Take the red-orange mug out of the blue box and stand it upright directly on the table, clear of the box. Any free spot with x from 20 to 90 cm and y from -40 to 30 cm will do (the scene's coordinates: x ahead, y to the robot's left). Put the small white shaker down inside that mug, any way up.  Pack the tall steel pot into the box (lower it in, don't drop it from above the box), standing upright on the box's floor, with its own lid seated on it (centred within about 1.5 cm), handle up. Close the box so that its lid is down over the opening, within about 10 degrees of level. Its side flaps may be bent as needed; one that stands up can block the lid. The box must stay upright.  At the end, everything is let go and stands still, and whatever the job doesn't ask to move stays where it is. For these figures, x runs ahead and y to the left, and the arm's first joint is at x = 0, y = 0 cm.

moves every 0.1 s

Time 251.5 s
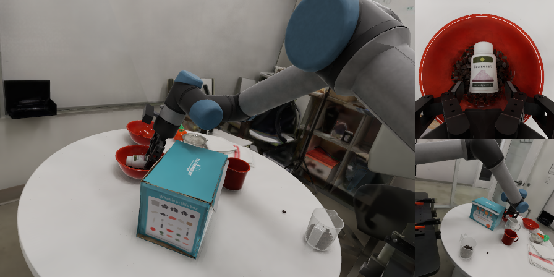C524 R476622448473596495484500599060

hold
R500500500500500500460
R500500500500500500460
R500494500500500500460
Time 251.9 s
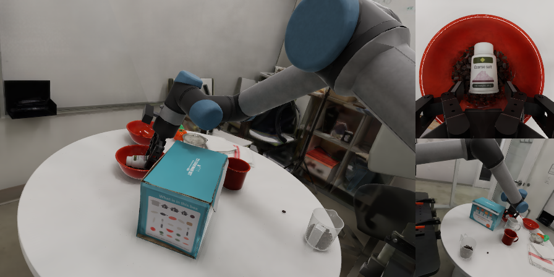C524 R476622448472596495484500599054

R500488500
R500483500500500499460
R500478500499501499461
R500475500498503498461
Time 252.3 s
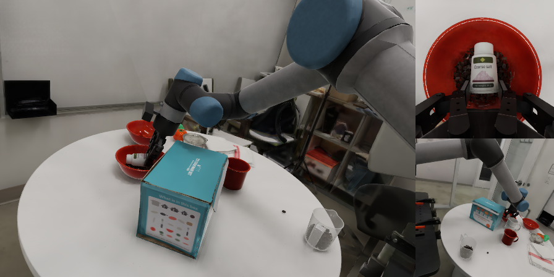C524 R476619447473596495484501599039

R501473500498505498461
R501471501496508497490
R501470501495510496490
R501470502494513495490
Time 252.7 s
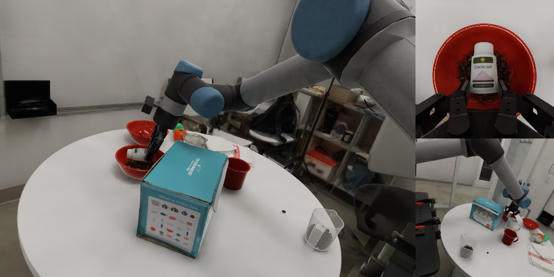C524 R476614447475596493490505599039

R500469502493515494490
R500469502491517493490
R500469502490519492490
R501469501489521492490
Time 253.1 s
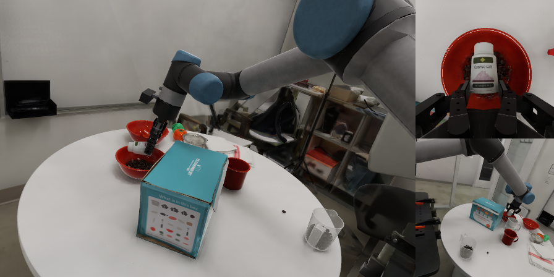C524 R476608447479597489504513599039

R501469501488523491490
R501469501488524491490
R501470501487525490490
R501471500487525490490
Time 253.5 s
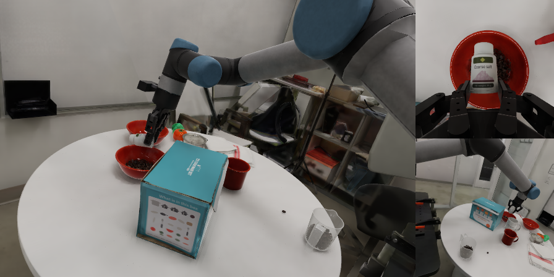C524 R476601447483597482525521595039

R501473500486526490490
R501474499486526490490
R502475500486526490490
R502475500486526490490
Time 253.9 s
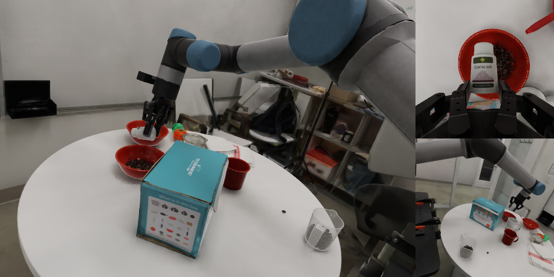C524 R476596447486596476543528586039

R502475500486526490490
R502475500486526490490
R502475500486526490490
R502481500489519492490
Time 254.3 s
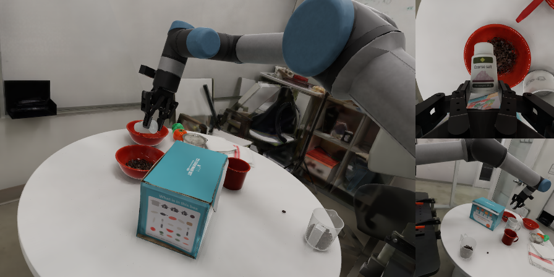C524 R476589447488593466565533569039

R503487500492513495490
R503492501495508497490
R502496501497504499490
R502498501
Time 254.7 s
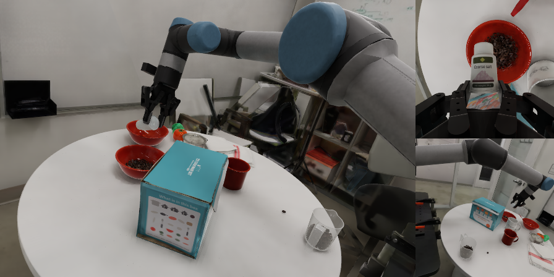C524 R476587447488592463572534561039

R502499501
R502500501
hold
hold
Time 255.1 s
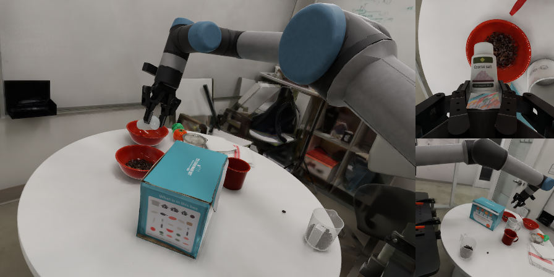C524 R476587447488592462572534560039

hold
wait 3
R505500501500502499490
R521500505496509497490
R544498510491519493490
